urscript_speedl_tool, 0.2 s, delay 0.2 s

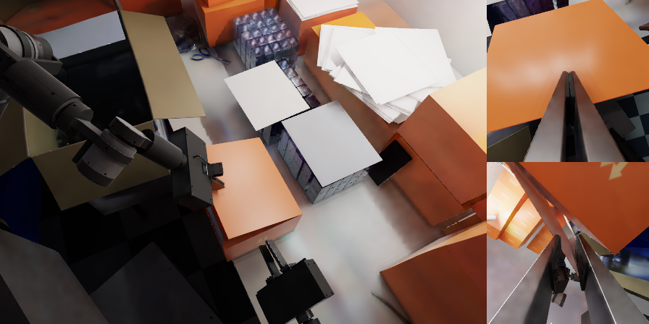R 59 757 164, -43 11 90, -65 66 -39, 15. L -62 697 301, 42 91 7, 16 1 -99, 0. Camera 958, 0 89 46, 100 0 0

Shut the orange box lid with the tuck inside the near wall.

speedl(in_tool([0.070, 0.018, -0.002, -0.30, -0.03, 0.86]), a=5) # right
rq_move(225) # right
speedl(in_tool([-0.065, 0.005, 0.089, 0.00, 0.00, 0.00]), a=5) # left
rq_move(255) # left
